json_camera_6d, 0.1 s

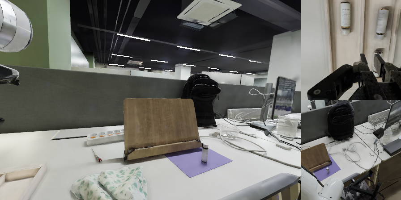R -385 124 236, -5 100 9, -92 -1 -39, 20. Camera 305, 5 -99 -10
{"arm": {"position": [-0.385, 0.124, 0.236], "rotation": [0.389, 0.097, -0.916, -0.920, -0.008, -0.392], "gripper": 0.020}}

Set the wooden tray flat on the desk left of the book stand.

{"arm": {"position": [-0.388, 0.124, 0.237], "rotation": [0.387, 0.099, -0.917, -0.921, -0.010, -0.390], "gripper": 0.020}}
